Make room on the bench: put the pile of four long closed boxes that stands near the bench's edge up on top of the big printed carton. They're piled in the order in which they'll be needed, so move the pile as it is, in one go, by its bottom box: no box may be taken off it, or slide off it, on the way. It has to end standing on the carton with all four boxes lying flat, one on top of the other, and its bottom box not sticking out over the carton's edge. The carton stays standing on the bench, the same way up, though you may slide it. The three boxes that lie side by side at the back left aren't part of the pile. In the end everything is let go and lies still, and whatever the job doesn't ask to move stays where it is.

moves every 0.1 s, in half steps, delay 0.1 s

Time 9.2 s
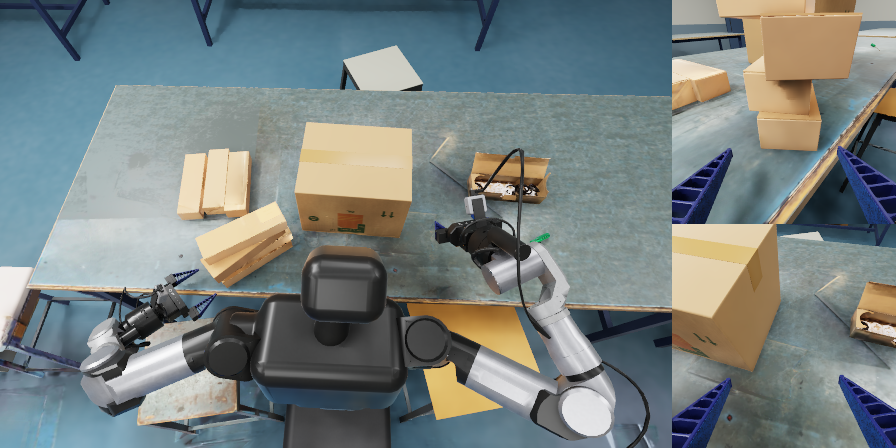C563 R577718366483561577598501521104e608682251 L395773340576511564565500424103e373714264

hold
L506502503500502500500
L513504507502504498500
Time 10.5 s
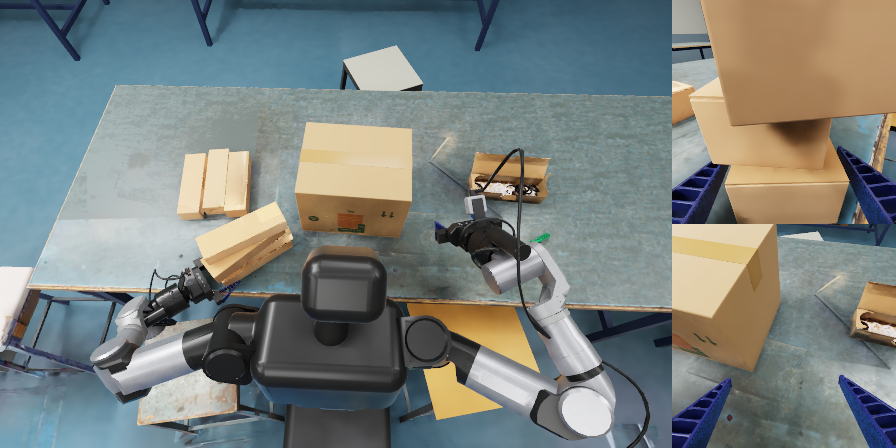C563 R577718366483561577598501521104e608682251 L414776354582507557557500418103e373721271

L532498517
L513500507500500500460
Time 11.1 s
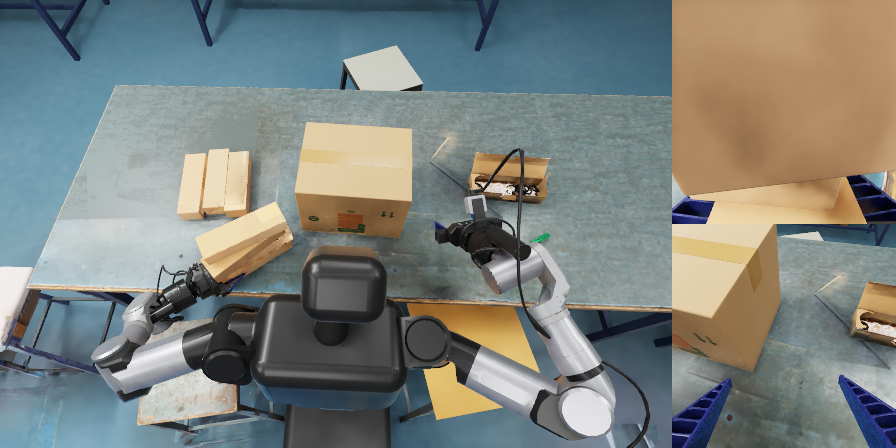C563 R577718366483561577598501521104e608682251 L418775356582506557557500418074e373722272

L500502500500500500460
L500494500
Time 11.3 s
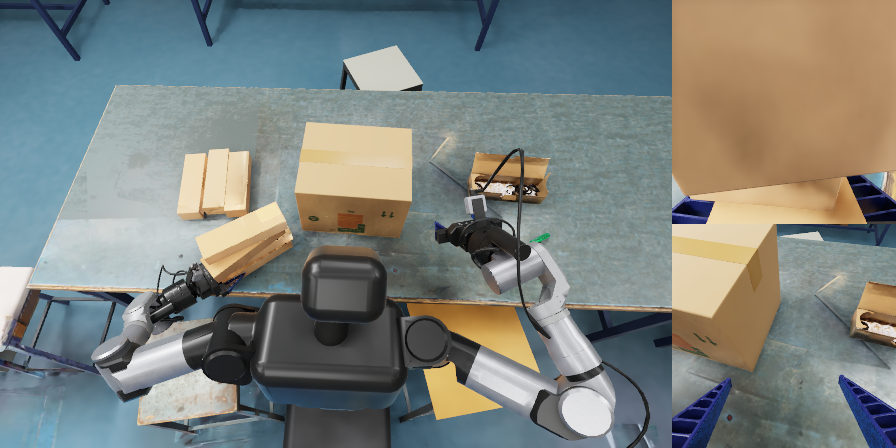C563 R577718366483561577598501521104e608682251 L418775356582506557557500418074e373722271

L500486500
L500466500
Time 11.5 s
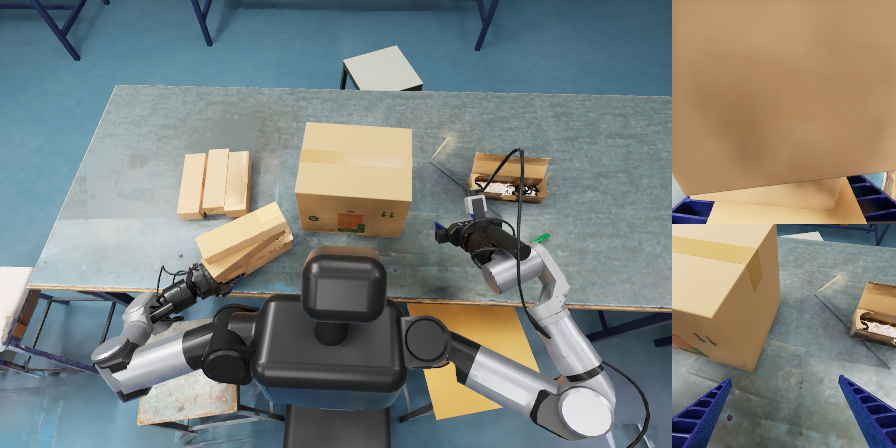C563 R577718366483561577598501521104e608682251 L418775356582507557557500418074e372720271

L500450502
L502452504
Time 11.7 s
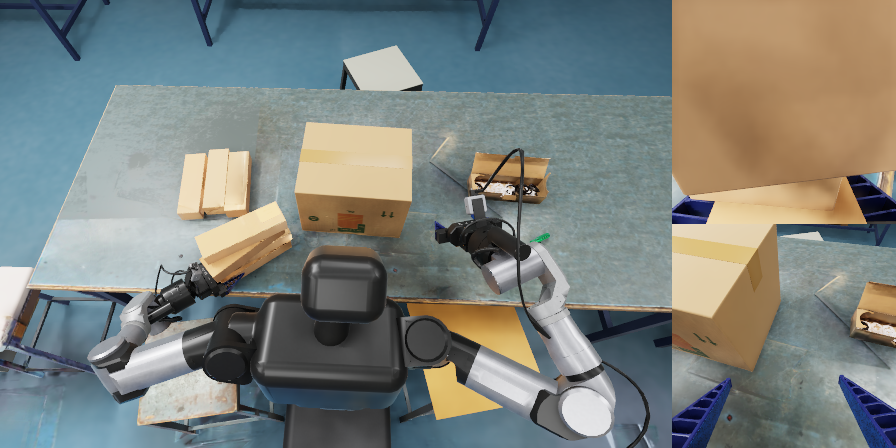C563 R577718366483561577598501521104e608682251 L418771356582508557557500418074e372717270

L502466504
L502480504
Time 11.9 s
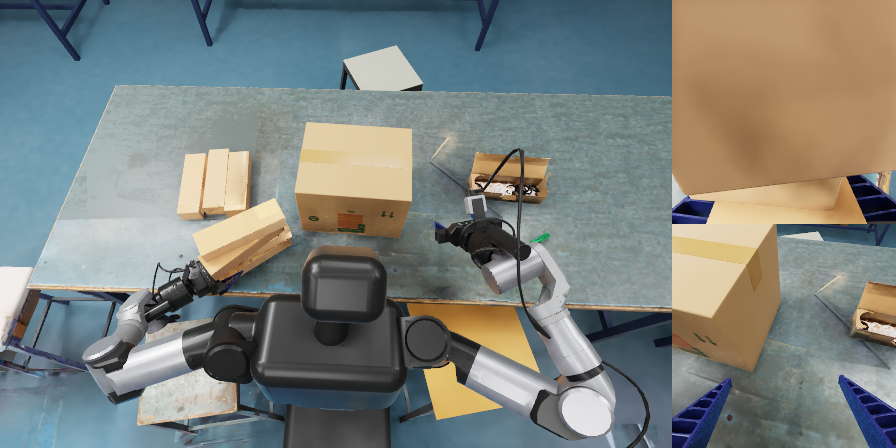C563 R577718366483561577598501521104e608682251 L418769355582508557557500418074e372715270

L502484504
L502488504
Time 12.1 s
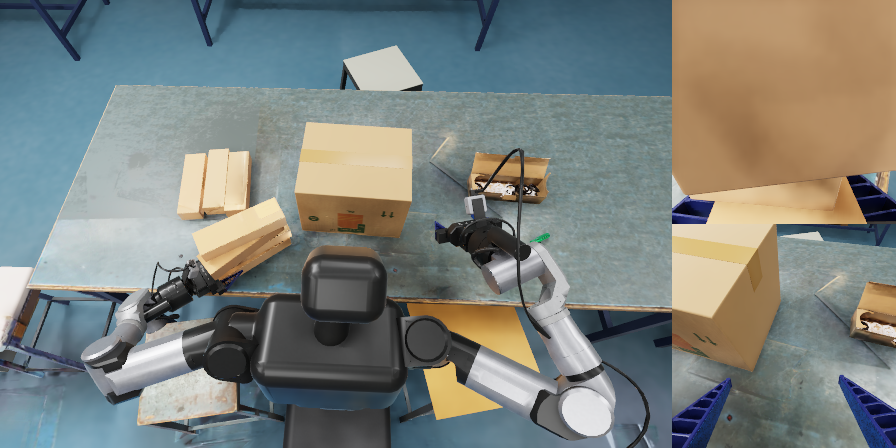C563 R577718366483561577598501521104e608682251 L418768355582508557557500418074e371714270

L502488504
L503488506
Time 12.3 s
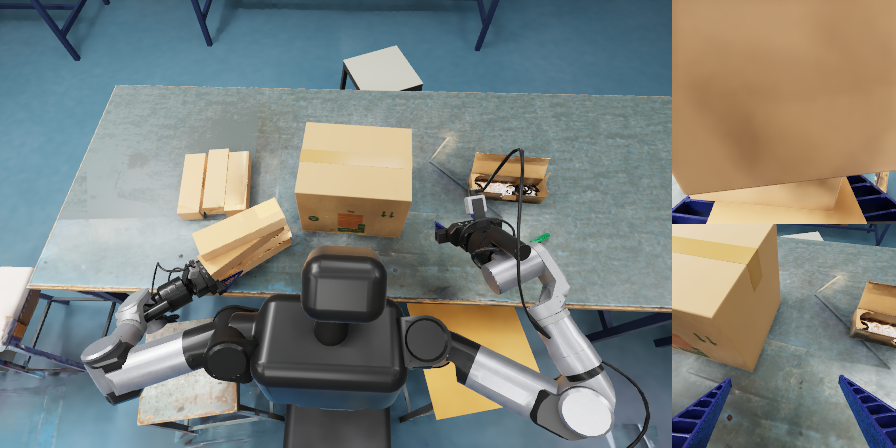C563 R577718366483561577598501521104e608682251 L418768355582508557557500418074e371714270

L503488506
L502492504
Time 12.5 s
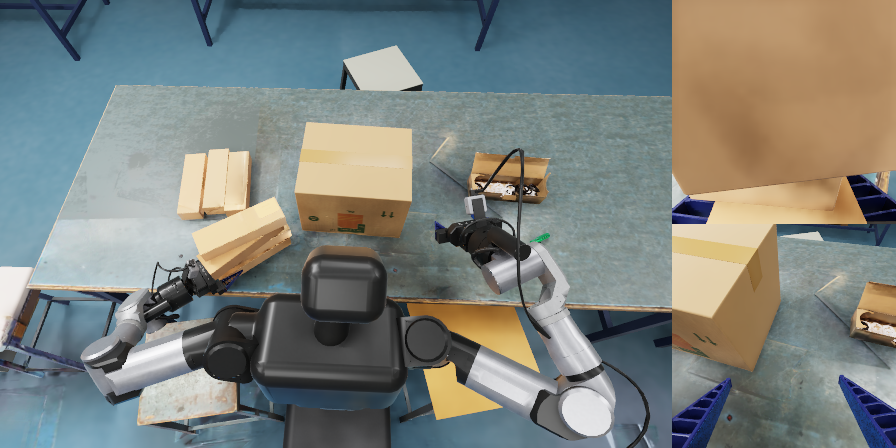C563 R577718366483561577598501521104e608682251 L418768356582507557557500418074e371714270

L502494502
L500496500
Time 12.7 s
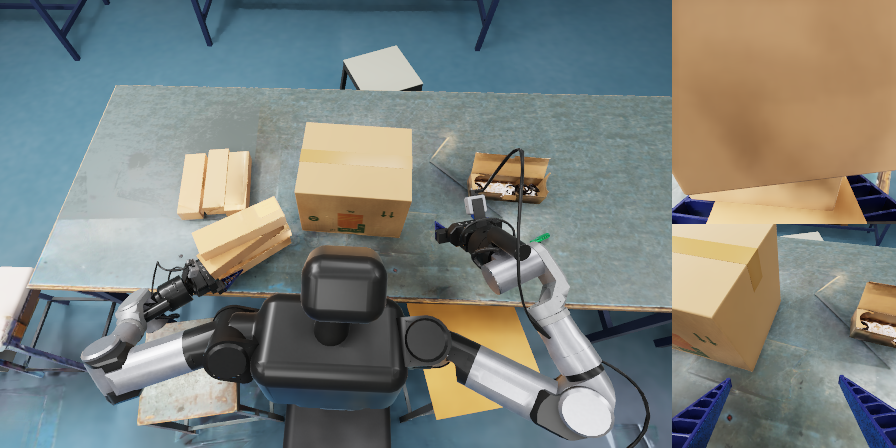C563 R577718366483561577598501521104e608682251 L418767356582507557557500418074e371714270

hold
hold
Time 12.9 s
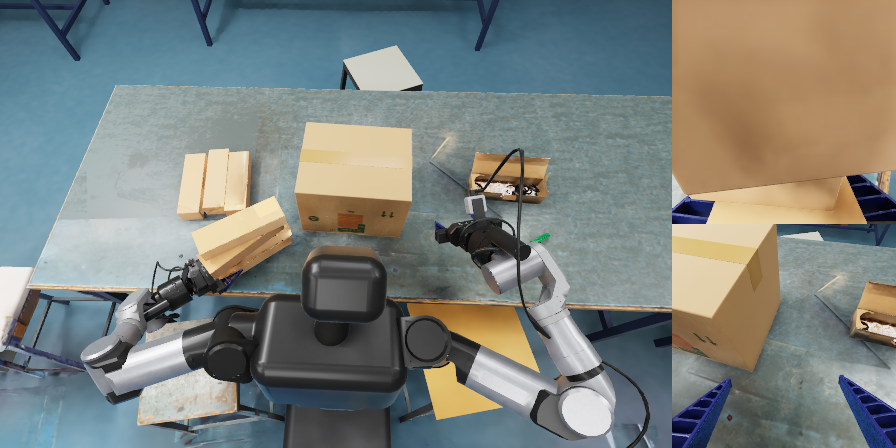C563 R577718366483561577598501521104e608682251 L418767356582507557557500418074e371714270

hold
L500492500
L500484500
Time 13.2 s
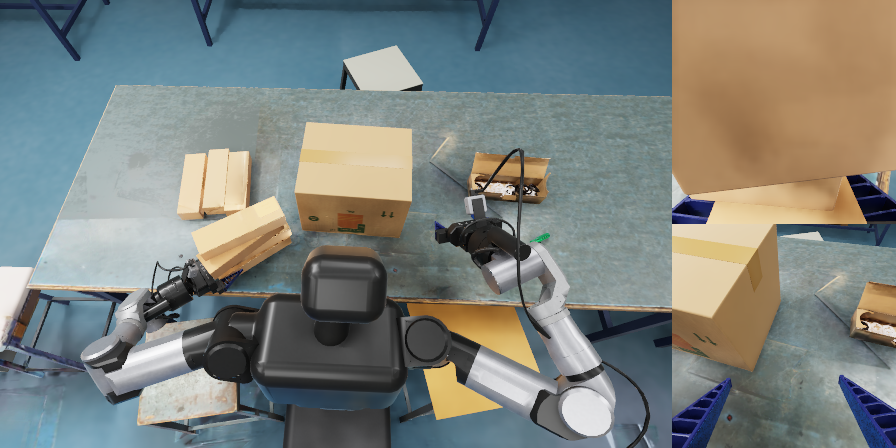C563 R577718366483561577598501521104e608682251 L418766356582506557557500418074e371713270

L500464500
L500450500
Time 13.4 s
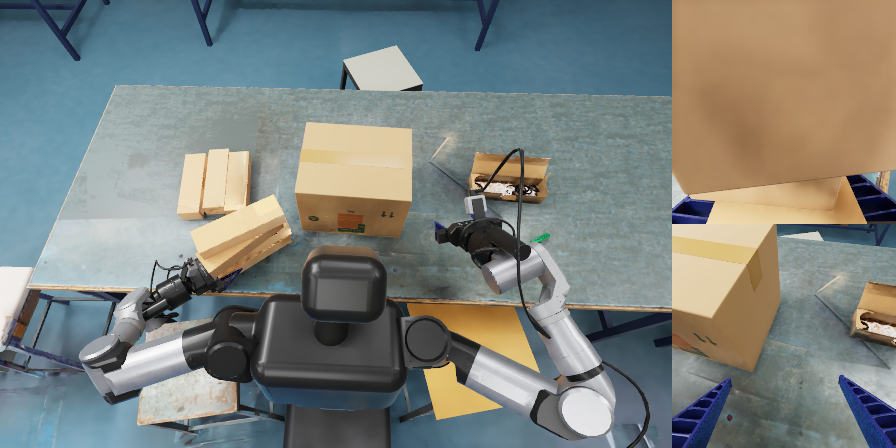C563 R577718366483561577598501521104e608682251 L418764356582506557557500418074e371711270

L502428498
L502414496
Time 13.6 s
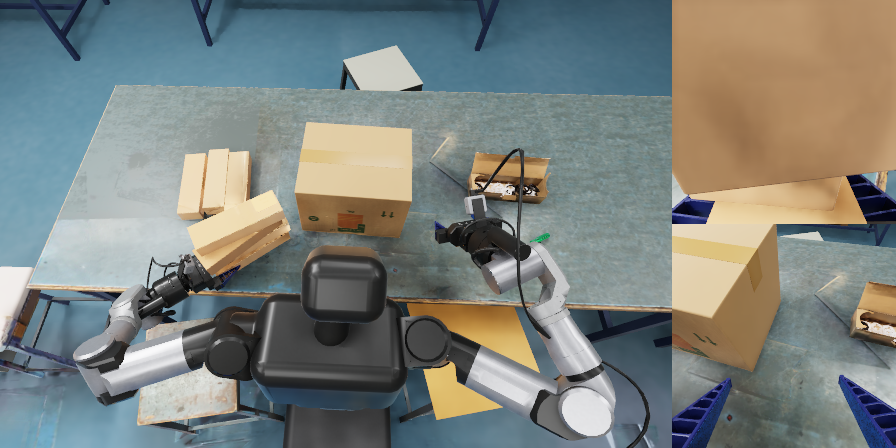C563 R577718366483561577598501521104e608682251 L418756356582506557557500418074e371704268

L502400498
L500394498
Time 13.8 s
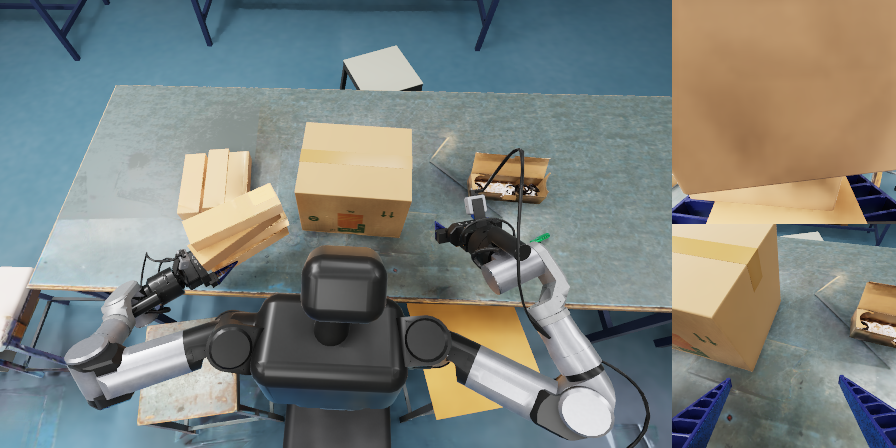C563 R577718366483561577598501521104e608682251 L419745356582506556557500418074e372698266

L498392498500500500490
L498392500
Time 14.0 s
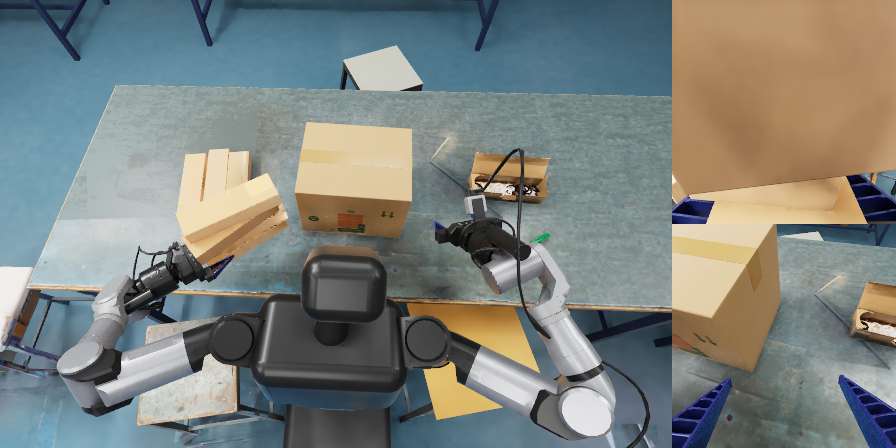C563 R577718366483561577598501521104e608682251 L419736356582506556557499418074e374694263

L509392505500502502490
L517394510
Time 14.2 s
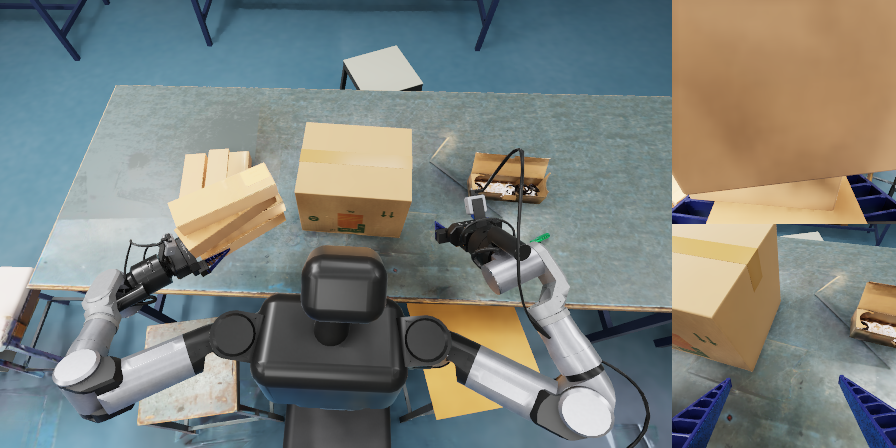C563 R577718366483561577598501521104e608682251 L419722357583506556556498417074e376690259

L535408525502502504490
L546420536e502470516
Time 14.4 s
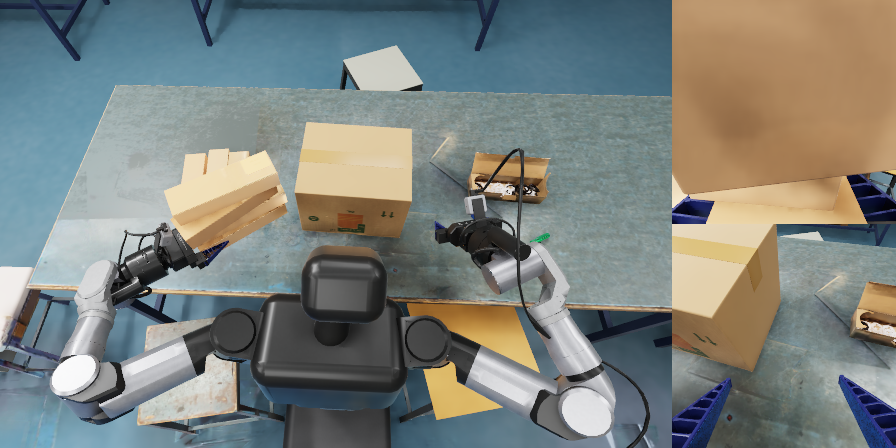C563 R577718366483561577598501521104e608682251 L423712359583506555555499417074e377687259

L554448541502502502490e497476528
L554472541500504500490
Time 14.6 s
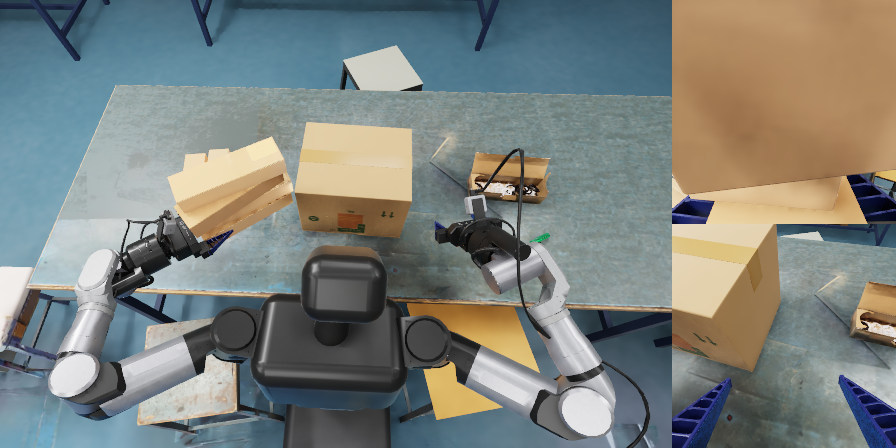C563 R577718366483561577598501521104e608682251 L429705363584506554554500416074e376685261

L552482541
L531486525
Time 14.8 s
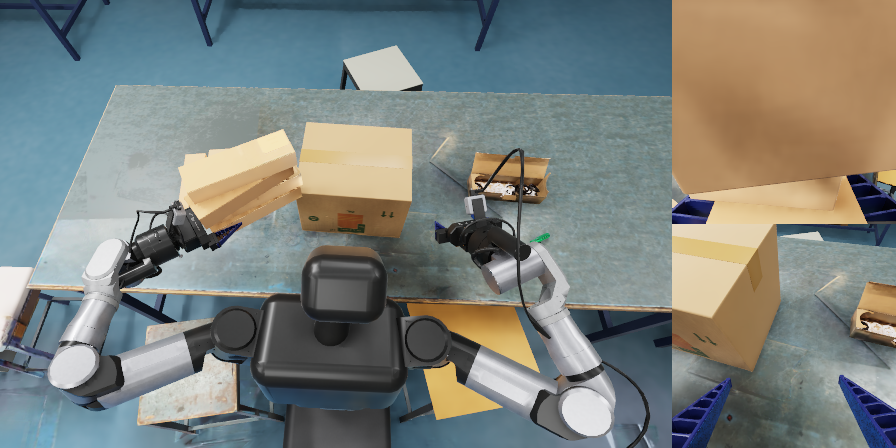C563 R577718366483561577598501521104e608682251 L434704367585506553553499415074e376684265

L533496525
L544500538500500502490
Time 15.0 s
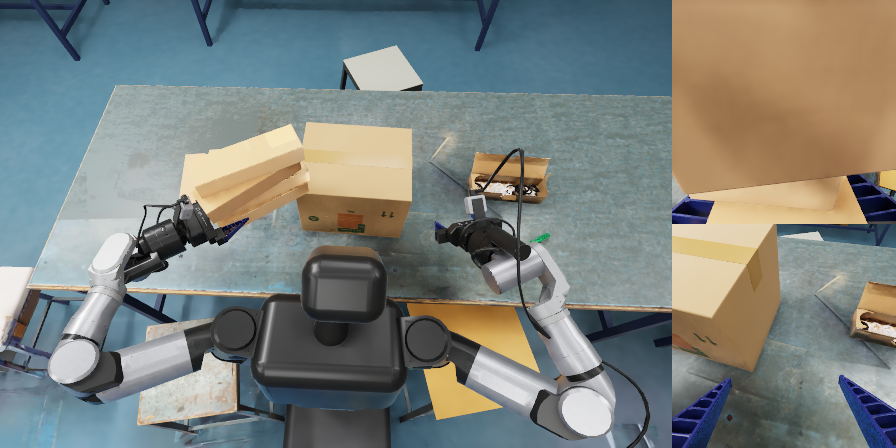C563 R577718366483561577598501521104e608682251 L437703369585506553553499415074e375683268

L558498543
L533498527
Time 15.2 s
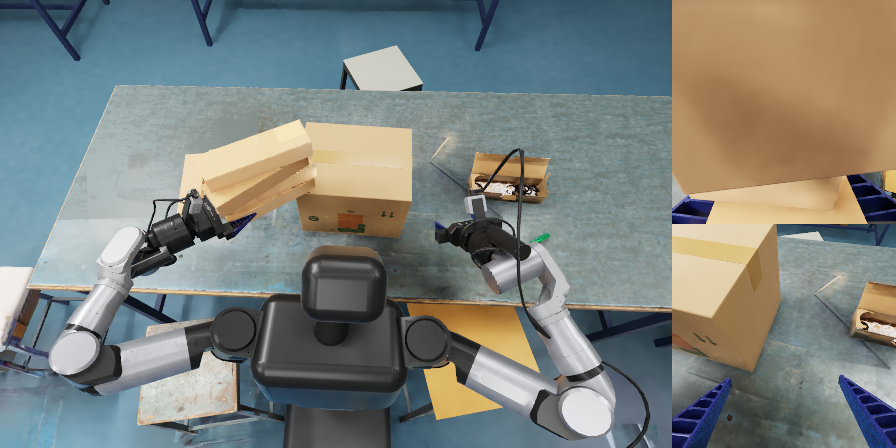C563 R577718366483561577598501521104e608682251 L444703373585507551552499414074e374683272

L533500527502500500490
L544502540
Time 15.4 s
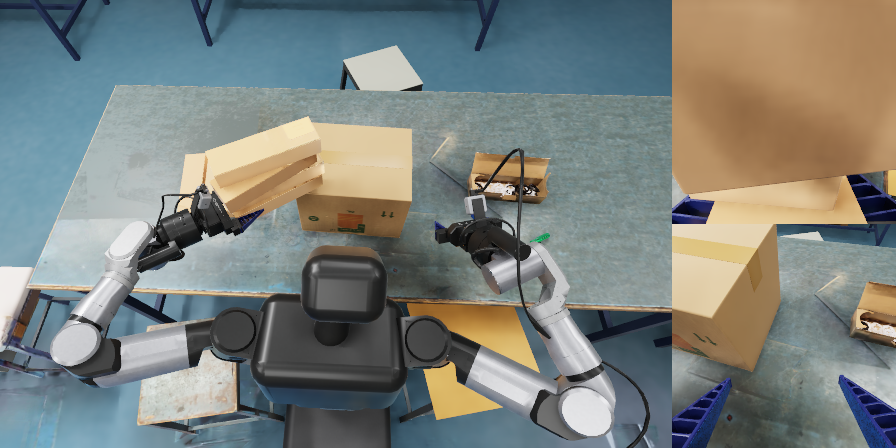C563 R577718366483561577598501521104e608682251 L447703376585506552552500414074e373683277

L556506543500502500490
L531504529
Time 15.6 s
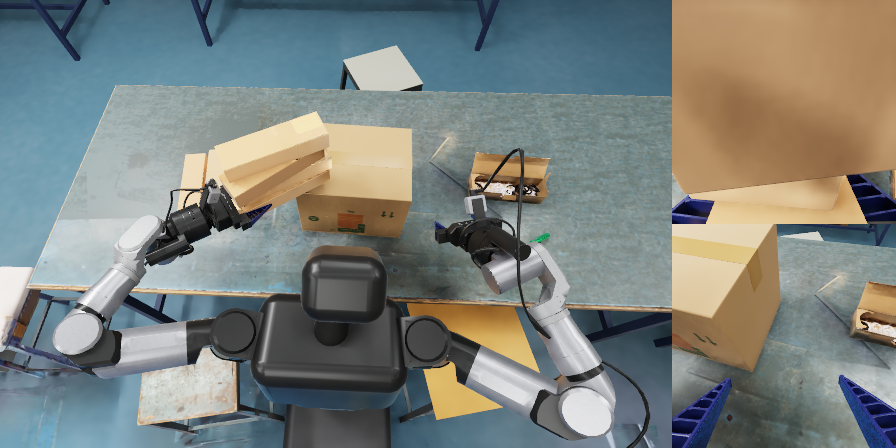C563 R577718366483561577598501521104e608682251 L454703379586506550550499414074e373683282

L531504531
L540504542500500502490
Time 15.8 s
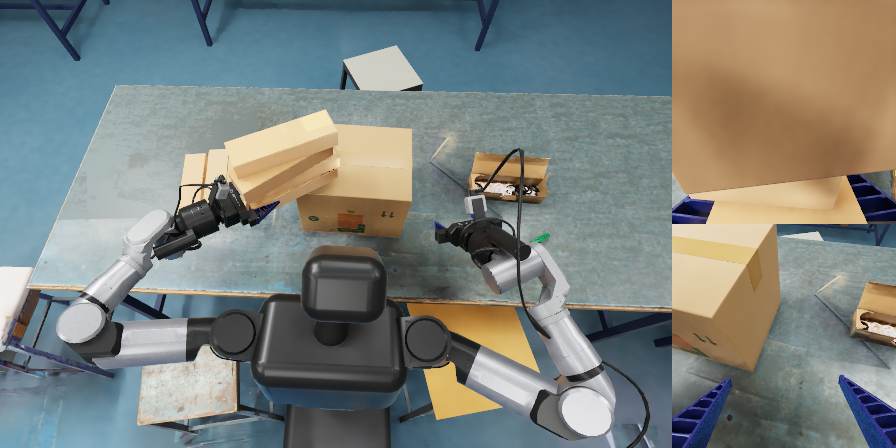C563 R577718366483561577598501521104e608682251 L457703382586506550550499414074e373683287

L554506543
L529502531
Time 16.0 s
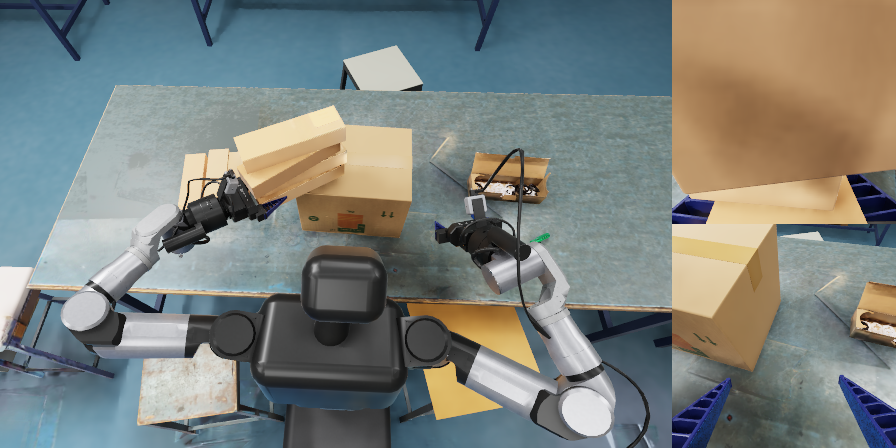C563 R577718366483561577598501521104e608682251 L464704386587506548548499413074e373682293

L529502531
L542504542502500500490
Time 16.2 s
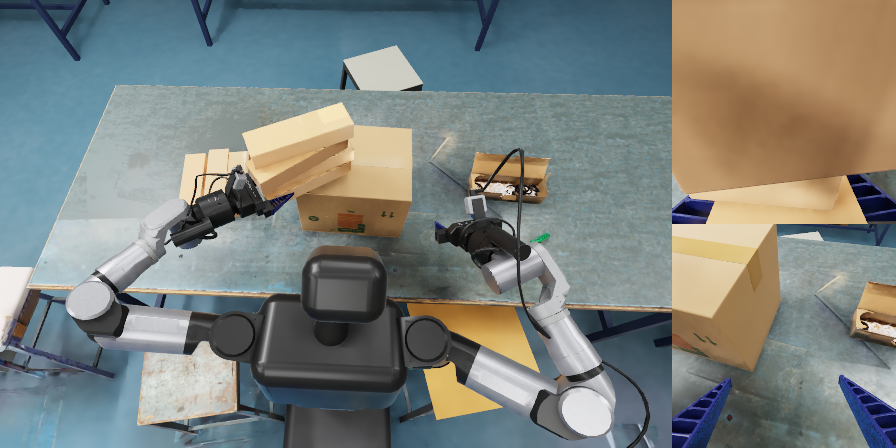C563 R577718366483561577598501521104e608682251 L466704388587506548549499413074e374682297

L555506545
L529504531
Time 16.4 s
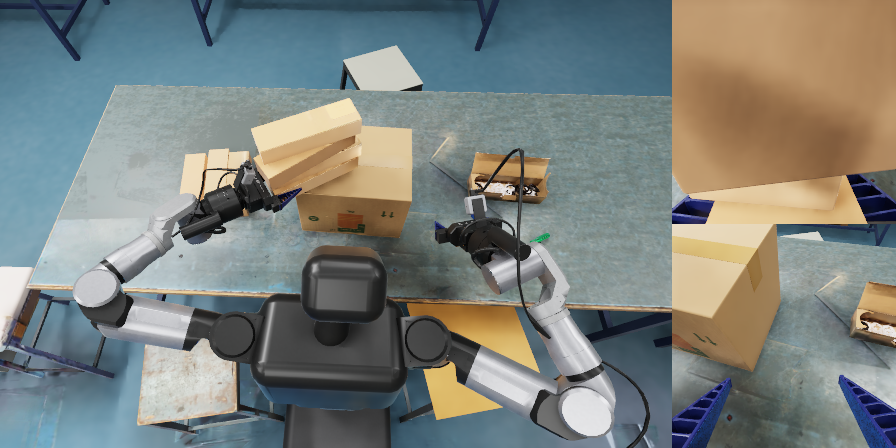C563 R577718366483561577598501521104e608682251 L472704391588505547547499412074e375682302

L529502531500500502490
L544498542
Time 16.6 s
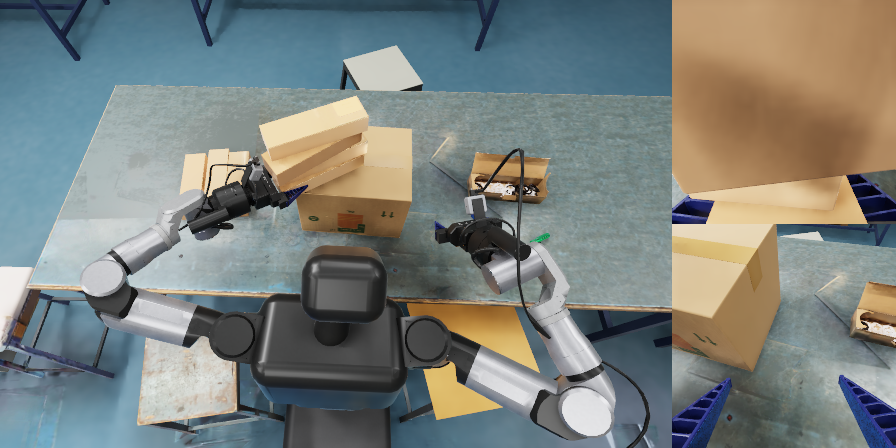C563 R577718366483561577598501521104e608682251 L476705395588506547547498412074e378681309

L557500547
L531500531
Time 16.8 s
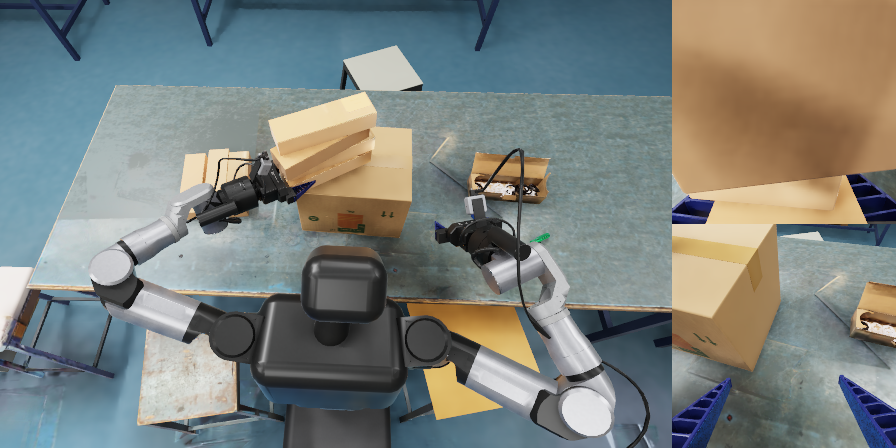C563 R577718366483561577598501521104e608682251 L483705399588506546547499412074e380681315

L529502531502500502490
L542500542
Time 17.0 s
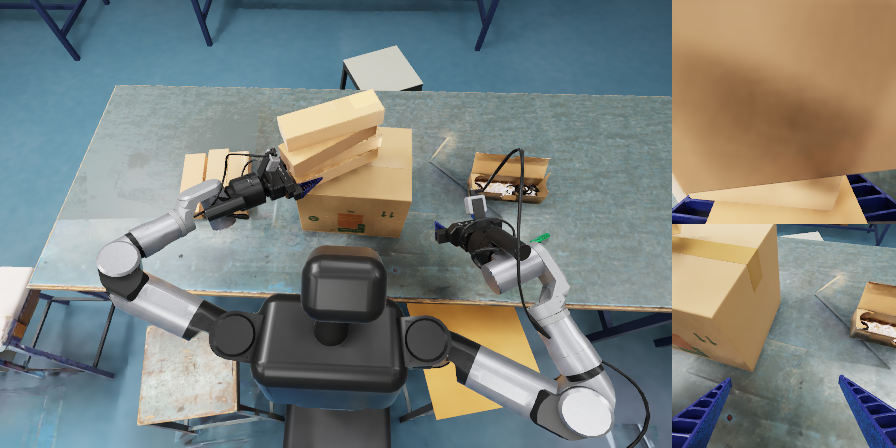C563 R577718366483561577598501521104e608682251 L485705402588506546546498411074e383682320

L555502545502502502490
L529498531
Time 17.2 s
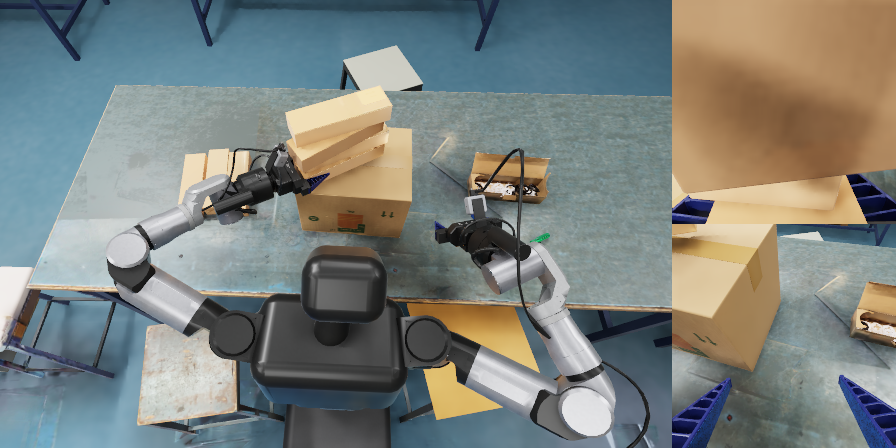C563 R577718366483561577598501521104e608682251 L492706405589506545545499411074e386682324

L521504530
L525508532502500500490
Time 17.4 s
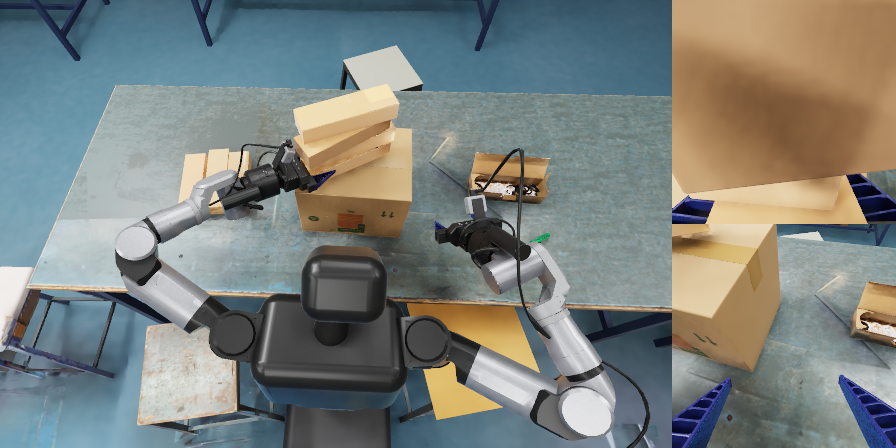C563 R577718366483561577598501521104e608682251 L494706408589506545545499411074e389683328

L529512527
L520508524
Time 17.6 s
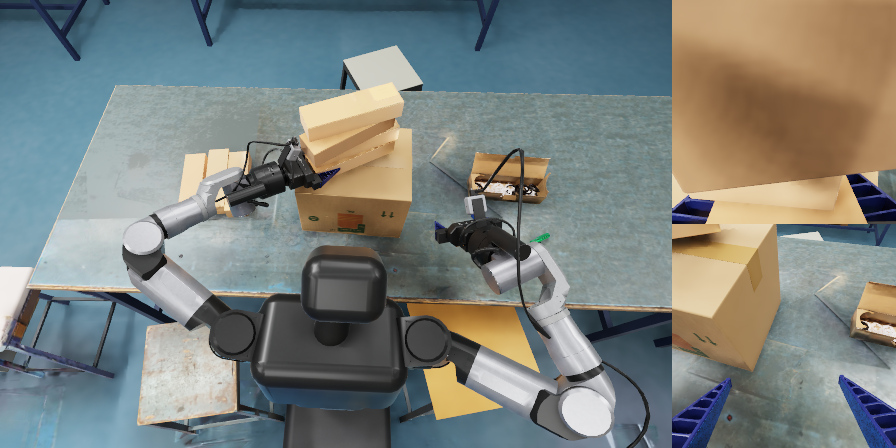C563 R577718366483561577598501521104e608682251 L498708410590506544544498410074e391684331

L510502517
L503508512
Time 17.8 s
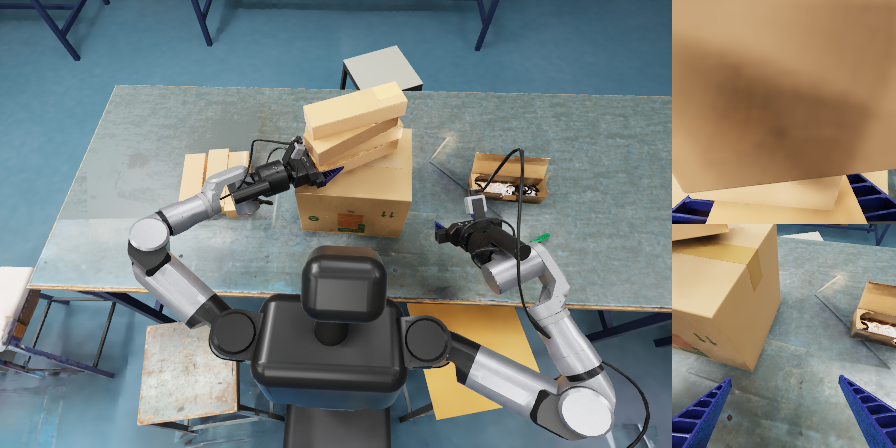C563 R577718366483561577598501521104e608682251 L500708411590506544544498410074e392685333

L499512512
L501514510
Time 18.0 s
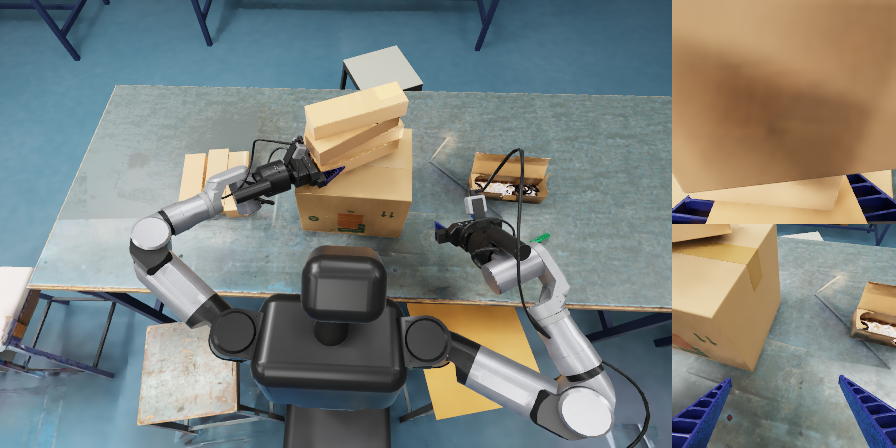C563 R577718366483561577598501521104e608682251 L500710412590506544544498410074e393686334

L499510510
L499508508
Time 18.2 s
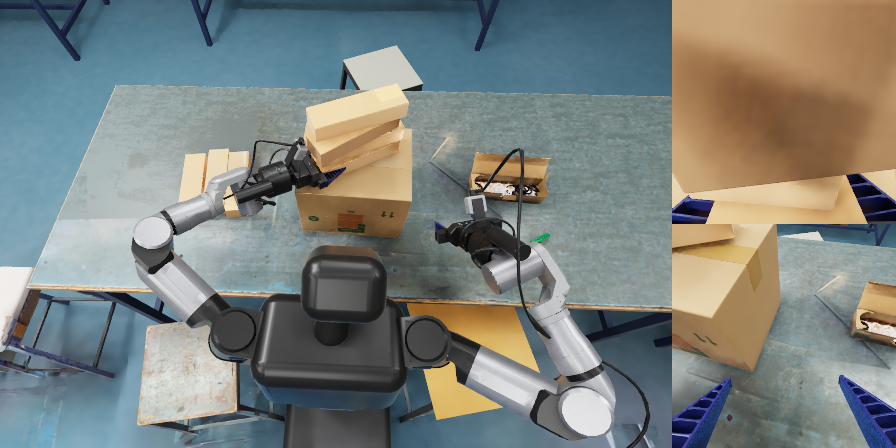C563 R577718366483561577598501521104e608682251 L501711412590506544544498410074e393687334

L499508508
L499508508
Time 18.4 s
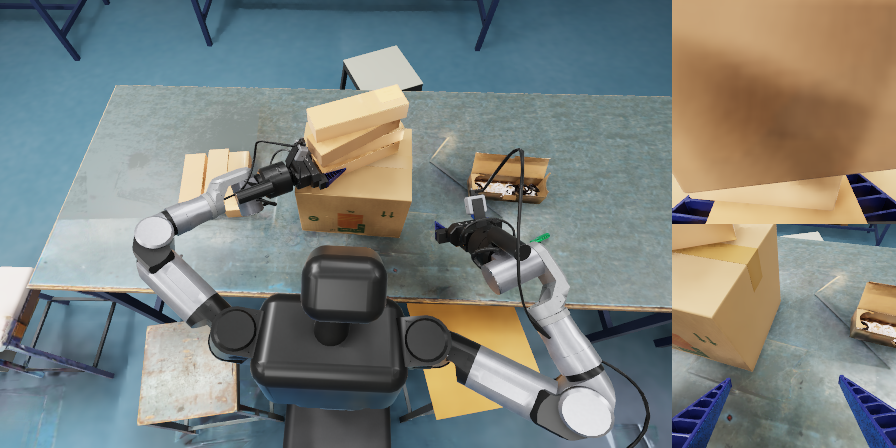C563 R577718366483561577598501521104e608682251 L501712412590506544544498410074e393688335

L499508508
L499504508
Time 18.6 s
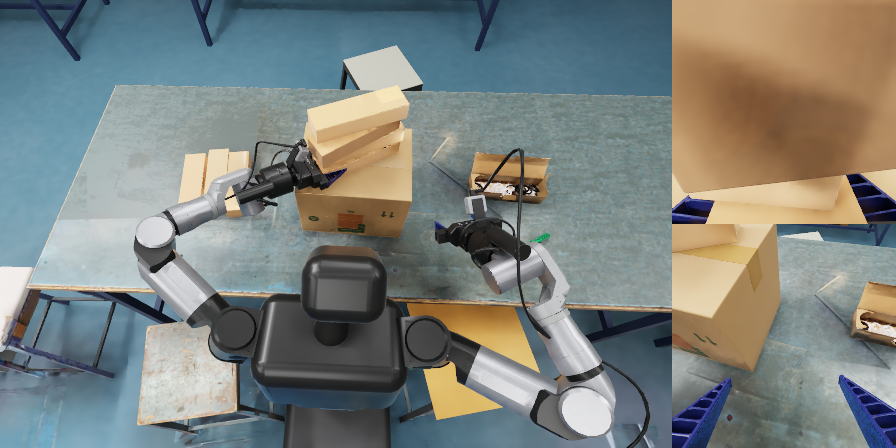C563 R577718366483561577598501521104e608682251 L501713412590506544544498410074e394688335

L497504506
L495502507
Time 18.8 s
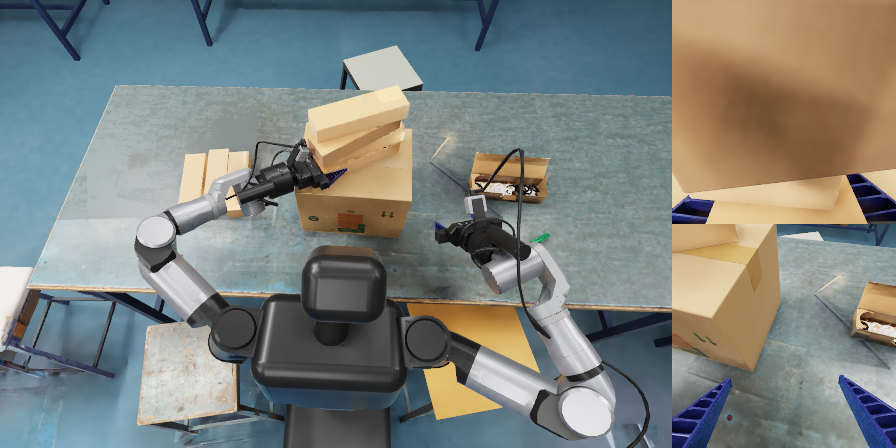C563 R577718366483561577598501521104e608682251 L502713413590506544544498410074e394689336

L495502507
L495502507
L496502504
L496502504
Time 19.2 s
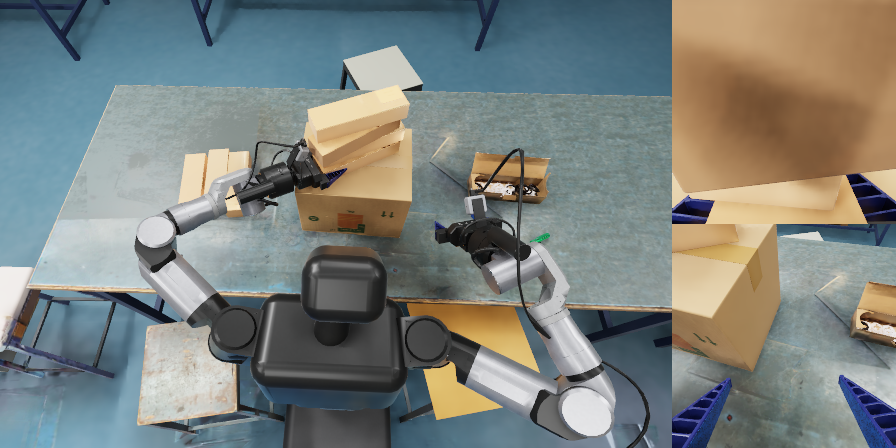C563 R577718366483561577598501521104e608682251 L502713413590506544544499410074e394689336

L496502502
hold
L498502502500500502531
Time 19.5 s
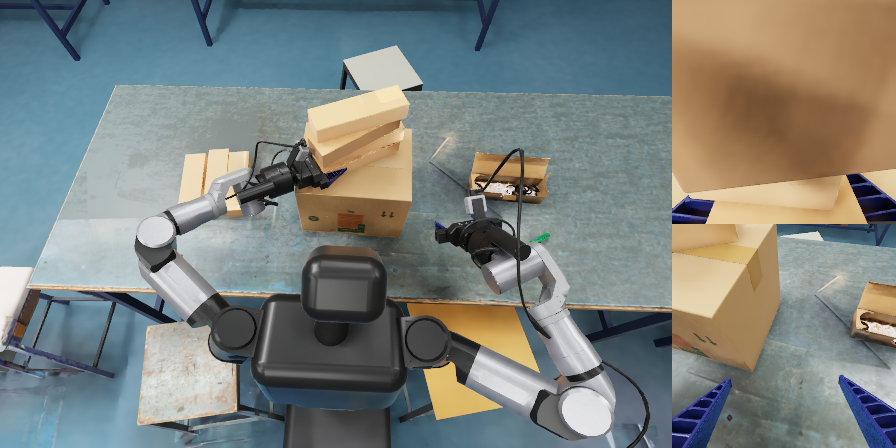C563 R577718366483561577598501521104e608682251 L502713413590506544544499410074e394689336

L498502502500500502531
L498502500500500500525
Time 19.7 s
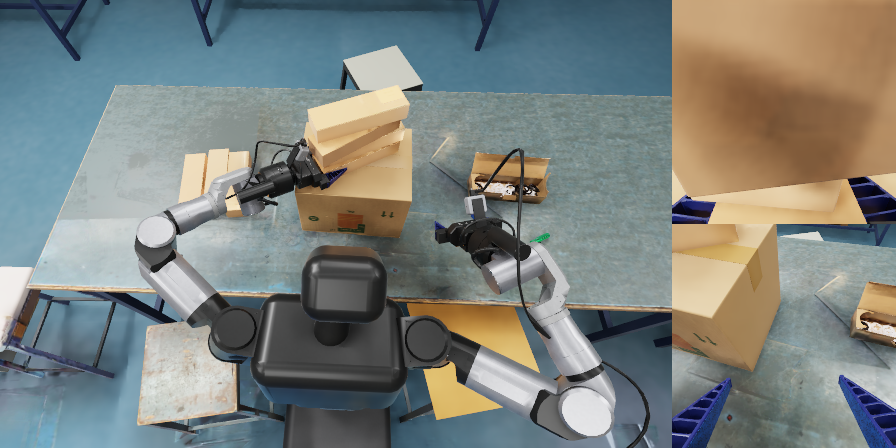C563 R577718366483561577598501521104e608682251 L502712413590506544544500410097e394688336

L498508498500500500506
L500504500
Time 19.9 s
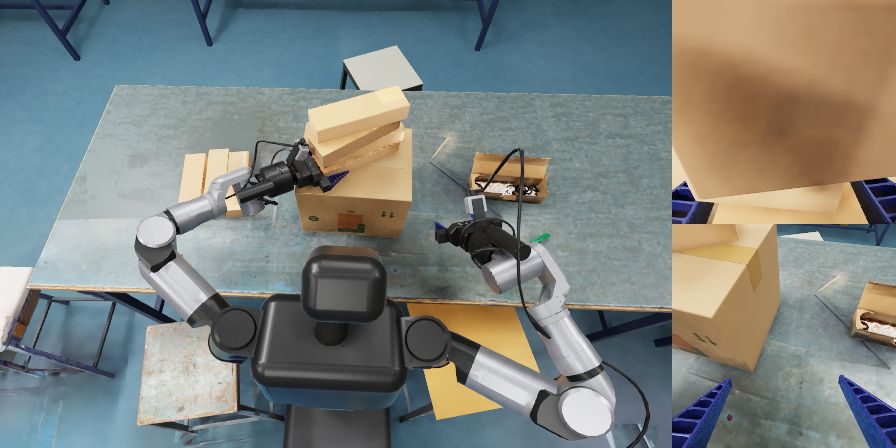C563 R577718366483561577598501521104e608682251 L501713413589506544544500410102e394689336

hold
hold
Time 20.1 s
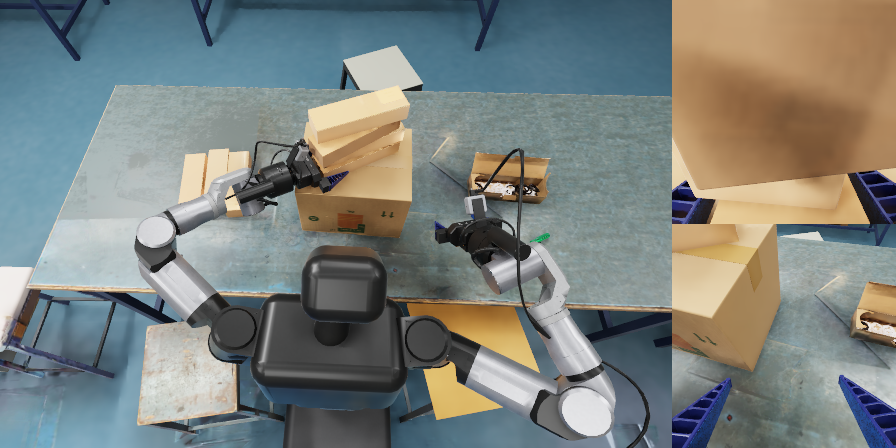C563 R577718366483561577598501521104e608682251 L501712413589506544544500410102e394689336

L491502495
L483502490
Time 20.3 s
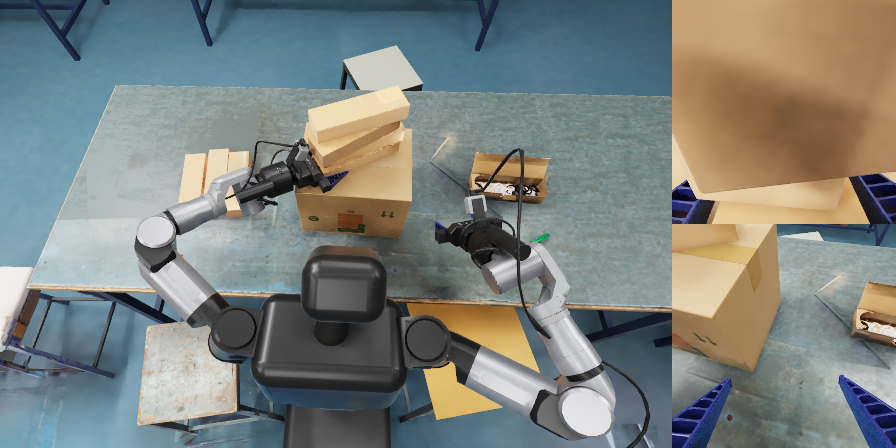C563 R577718366483561577598501521104e608682251 L501712413590506544544500410102e393689335

L458502480
L441502472
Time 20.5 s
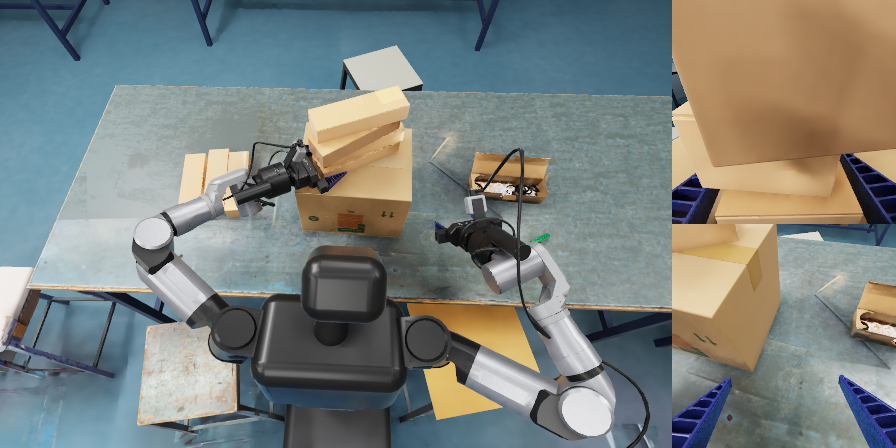C563 R577718366483561577598501521104e608682251 L497712411590505544544500410102e391688332

L460504482
L464502479
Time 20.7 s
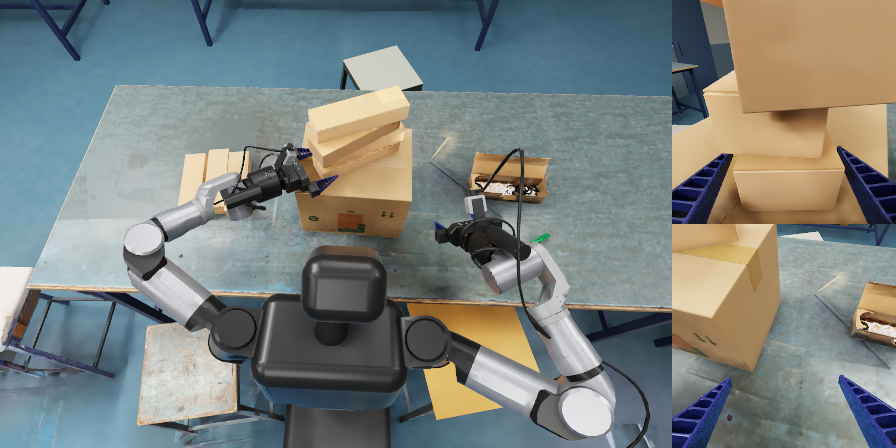C563 R577718366483561577598501521104e608682251 L492713409589506545545500411102e388687329

L447500471
L441500476
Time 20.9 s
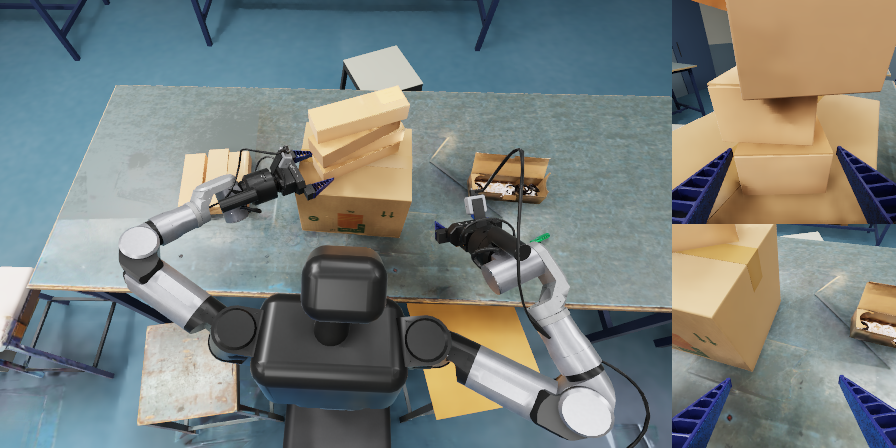C563 R577718366483561577598501521104e608682251 L489712407590505544544500410102e386686326

L449496473
L449494473
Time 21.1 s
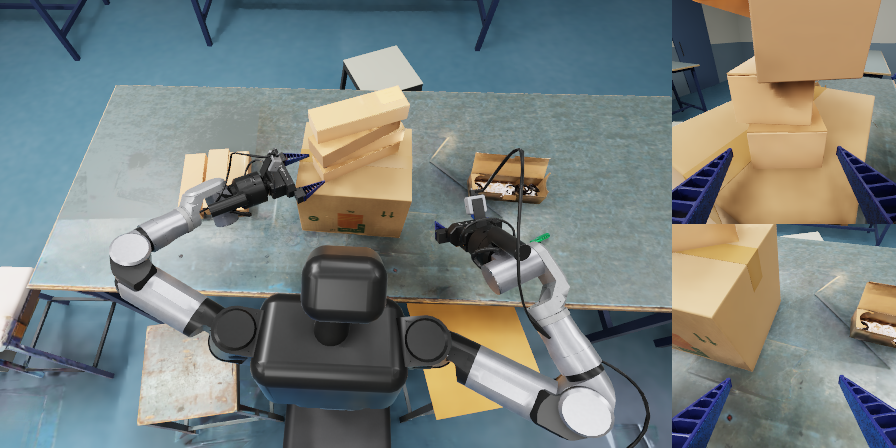C563 R577718366483561577598501521104e608682251 L482712403590506544544500410102e382685320

L452494479
L475496488
